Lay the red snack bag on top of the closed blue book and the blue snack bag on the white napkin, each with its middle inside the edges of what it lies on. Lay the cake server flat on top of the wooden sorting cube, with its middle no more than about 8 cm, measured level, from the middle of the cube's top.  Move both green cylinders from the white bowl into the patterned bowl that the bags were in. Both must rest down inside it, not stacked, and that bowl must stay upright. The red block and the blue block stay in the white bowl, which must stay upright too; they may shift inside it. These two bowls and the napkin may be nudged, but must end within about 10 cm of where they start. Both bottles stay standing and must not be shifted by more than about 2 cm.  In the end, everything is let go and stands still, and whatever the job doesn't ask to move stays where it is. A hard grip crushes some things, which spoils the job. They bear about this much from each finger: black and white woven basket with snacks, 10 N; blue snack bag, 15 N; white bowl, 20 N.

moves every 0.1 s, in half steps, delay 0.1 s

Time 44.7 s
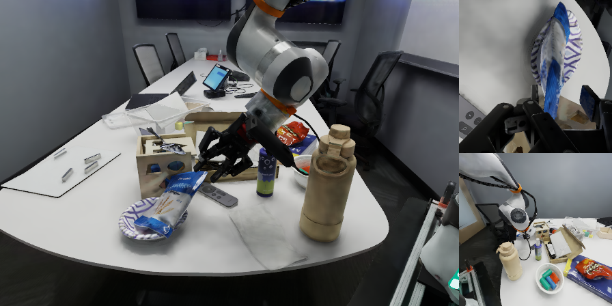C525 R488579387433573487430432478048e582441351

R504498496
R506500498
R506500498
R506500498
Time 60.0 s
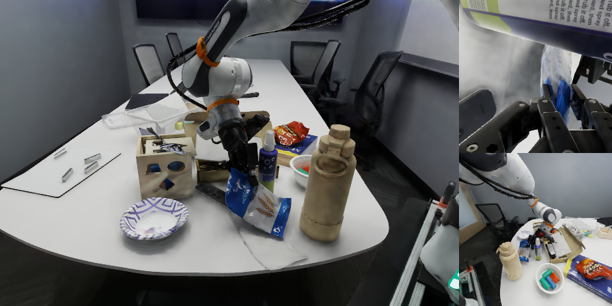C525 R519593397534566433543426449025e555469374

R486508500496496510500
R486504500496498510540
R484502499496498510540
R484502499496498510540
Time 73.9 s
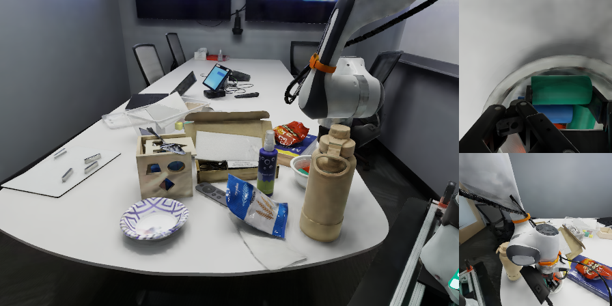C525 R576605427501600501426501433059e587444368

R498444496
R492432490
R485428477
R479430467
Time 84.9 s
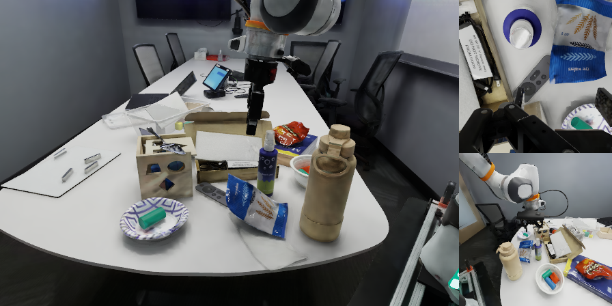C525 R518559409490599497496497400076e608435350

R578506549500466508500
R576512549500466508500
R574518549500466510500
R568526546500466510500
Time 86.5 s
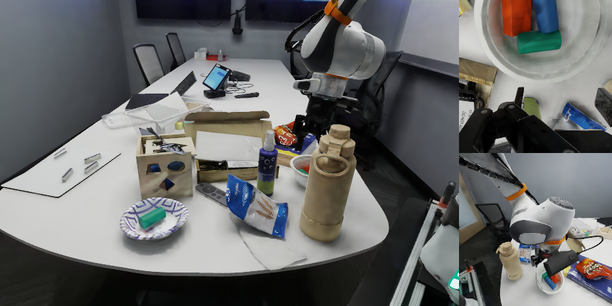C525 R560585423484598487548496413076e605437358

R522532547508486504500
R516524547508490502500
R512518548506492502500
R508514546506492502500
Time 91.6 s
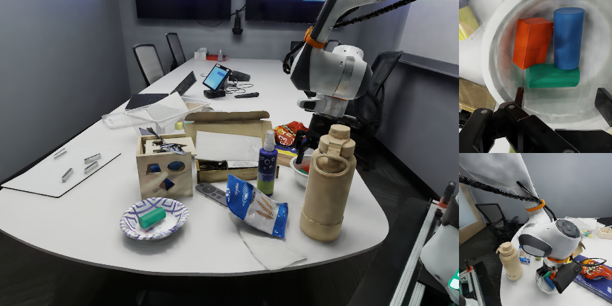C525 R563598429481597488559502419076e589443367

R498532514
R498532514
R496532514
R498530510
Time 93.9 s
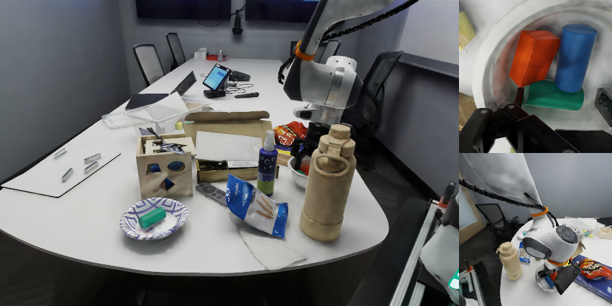C525 R563605430483598488560501420076e582447371

R498494498
R500496498
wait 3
R502500496
R502500496
R502500496500500500460
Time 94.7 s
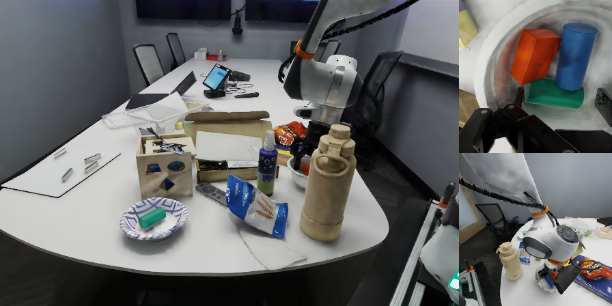C525 R563604430483598488560501420076e583447371

R502500496500500500460
R502500498500500500460
R502500498500500500460
R502484500500500498460
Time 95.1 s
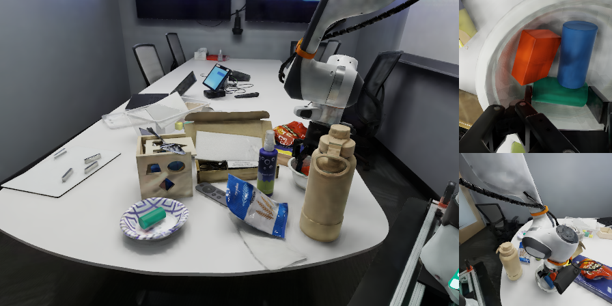C525 R563604429482598488560501420060e583446371

R502466500500500498460
R502446500500500498460
R500432498
R494426492
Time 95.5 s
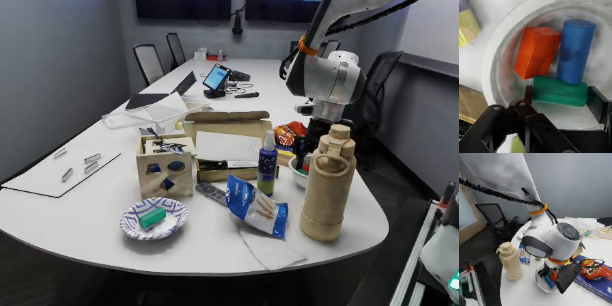C525 R563601430483598488561501421060e586444369

R491424486
R485420473498512498490
R479418465498518498490
R466404447498530496490
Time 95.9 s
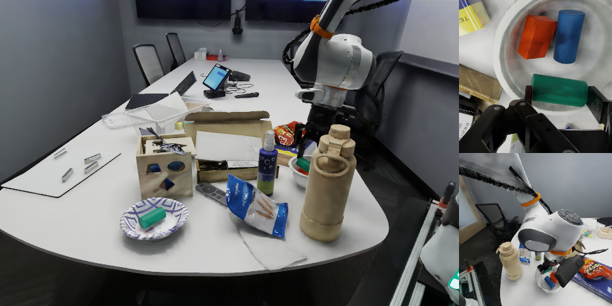C525 R562591429483598488560501420060e597439363

R452392430500538496490
R441384416500546494490
R431382407500550496490
R429390403500554494490
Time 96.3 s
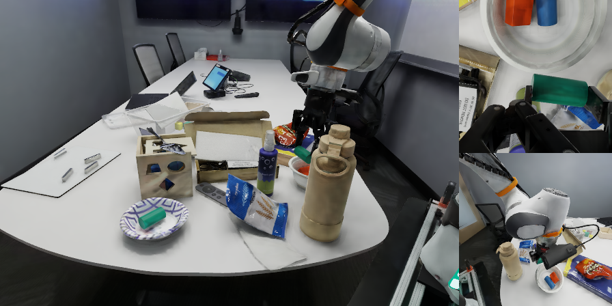C525 R555577420485598490546498411060e613435353

R431402403502558492490
R439430414502552490490
R443454422502544490490
R448472432502538490490
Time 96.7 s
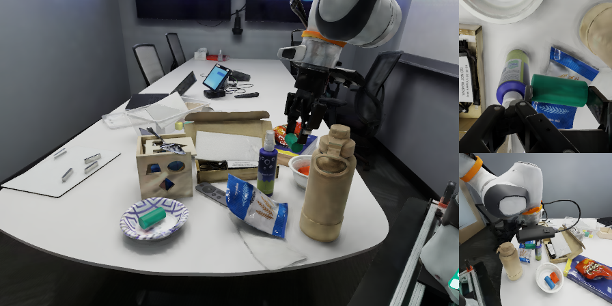C525 R543562405484598493524497403060e626435341

R446494438502534490490
R442510440500534490490
R436520438500534492490
R424530441500534492490
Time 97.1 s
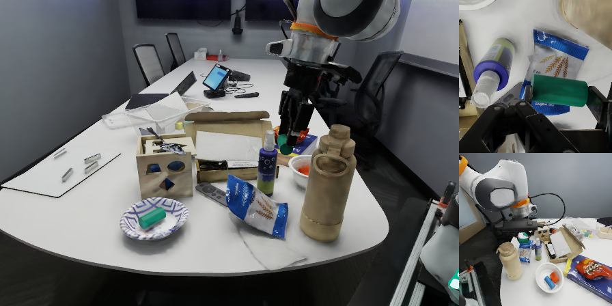C525 R536560395487599496509497400060e626435336

R414540447500532494490
R408546451498532494490
R399550458498532494490
R391550464498532494490
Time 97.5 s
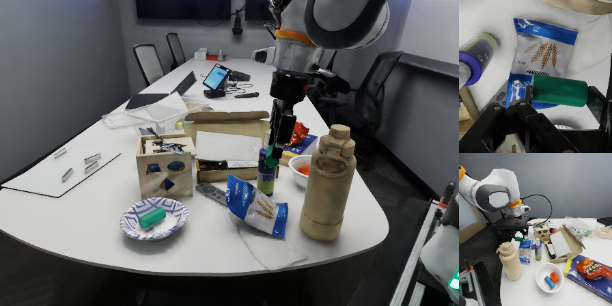C525 R527564386489599498495497400060e620435337

R385552468496532494490
R383554472496534494490
R381556476496536494490
R381558478498536494490
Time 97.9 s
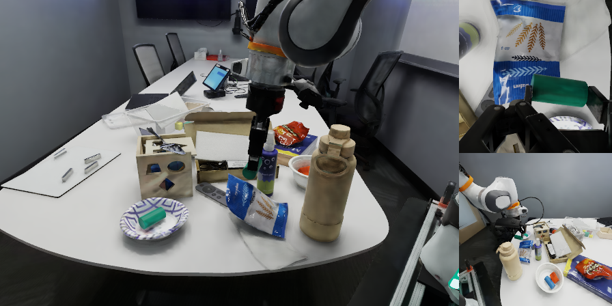C525 R515569381491600499480497402060e608435342

R379560482498536492490
R379562484500534492490
R378562486500534492490
R378564488500534494490
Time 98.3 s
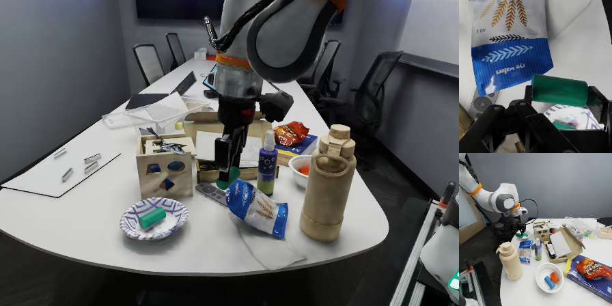C525 R502574378493600499465497407060e594437348

R378564488498532494490
R380566488498532492490
R382566490500532492490
R384568492500532490490
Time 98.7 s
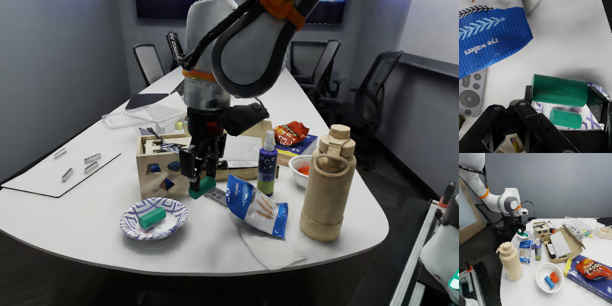C525 R488579377494600499451496413060e581442353

R386568494500532490490
R392576496502532488490
R402580499502532488490
R426572499502524490490
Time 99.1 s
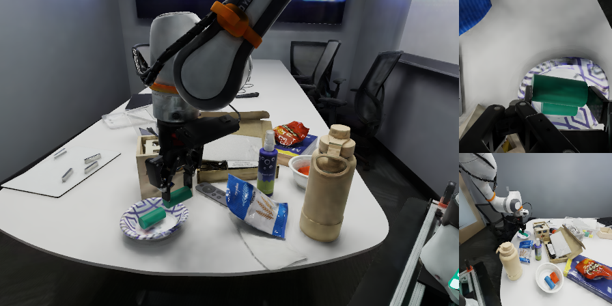C525 R474585375496600498439496421060e569449356

R444574500504516492490
R458574501504510492490
R466568501504508494490
R472566499504506494490
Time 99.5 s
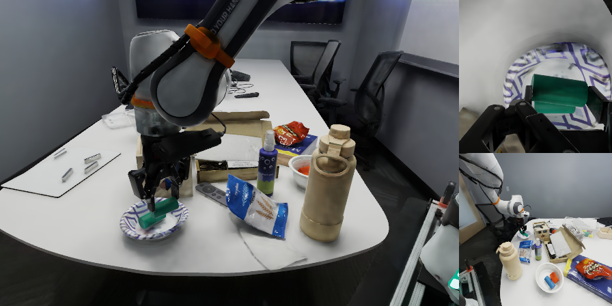C525 R467592375498600497434497425060e561456358

R478560499506506496490
R480556499506504496490
R482552499506504496490
R482548499506504498490
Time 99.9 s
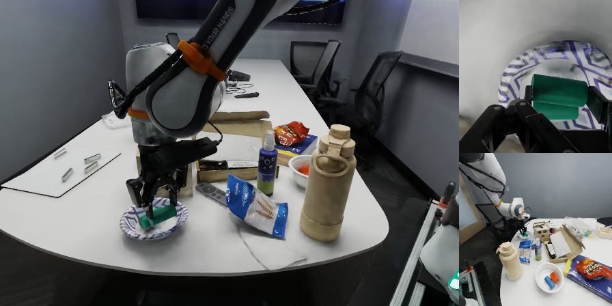C525 R466597375499600497433497426060e558459358

R484546499506504498490
R484546499506504498490
R486548498506504498490
R484542497506504498490
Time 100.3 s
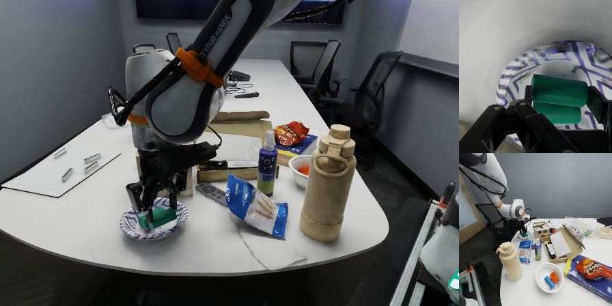C525 R466600375500600497433498426060e556460359

R486538498506504498490
R486534498506502498514
R486530500506502498509
R486530500506502498509
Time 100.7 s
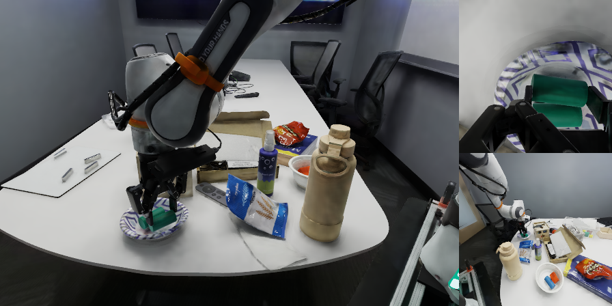C525 R466601375500600497433498426063e555461359

R486530500506504498500
R488528498506504498500
R490522498
R494512500
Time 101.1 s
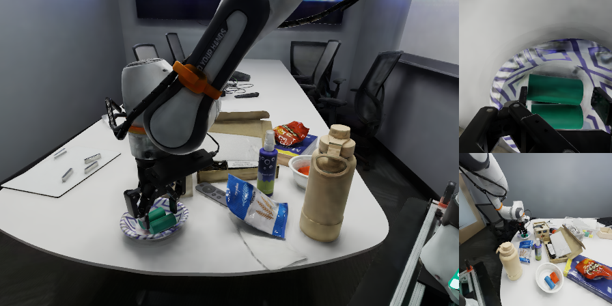C525 R464604375500600499432500426070e554463358

hold
R500496504
R502492502
R504494500
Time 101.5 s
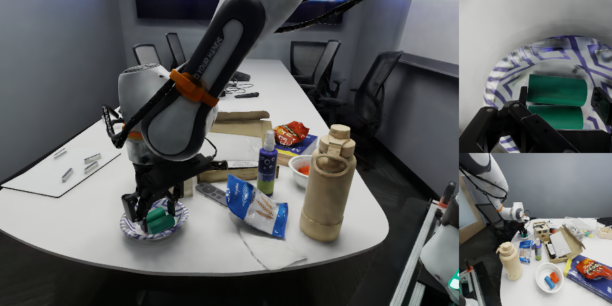C525 R463605375500600500432501427070e552465358

R506496498
R506496498
R506496498
R506496498
R506496498
R506496498
R506496498
R506496498
R506496496
R506498496
R506498498
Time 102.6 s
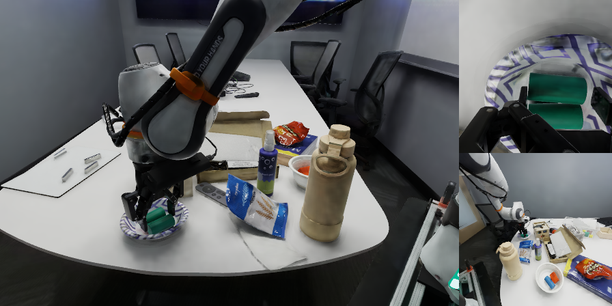C525 R463605375500600500432501427070e552464358

hold
hold
hold
hold
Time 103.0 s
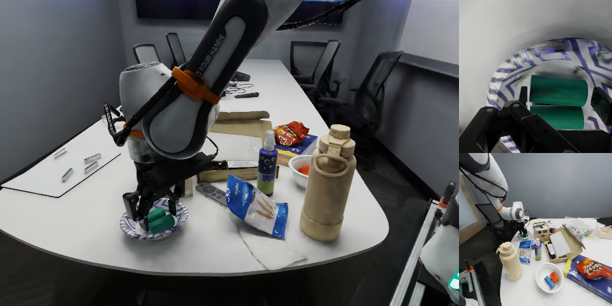C525 R464605375500600500432501427070e553463358

hold
R498480500
R500460498
R504438498
R508422496
R526398491
R542380488
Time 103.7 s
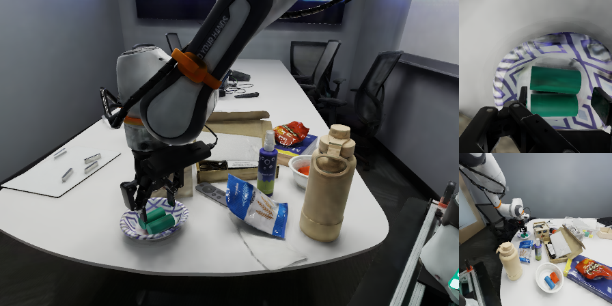C525 R464597375500600501432501427070e557459357

R553380484
R555386482
R551406480
R543424482
